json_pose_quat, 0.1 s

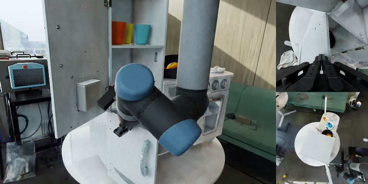R 538 41 358, 48 -54 -69, -12 -82 55, 1. Camera 175 471 638, 59 -76 -28, -78 -62 3
{"arm": {"position": [0.538, 0.041, 0.358], "rotation": [0.296, 0.920, 0.018, 0.257], "gripper": 0.001}}

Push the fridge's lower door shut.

{"arm": {"position": [0.536, 0.017, 0.354], "rotation": [0.296, 0.920, 0.017, 0.256], "gripper": 0.000}}
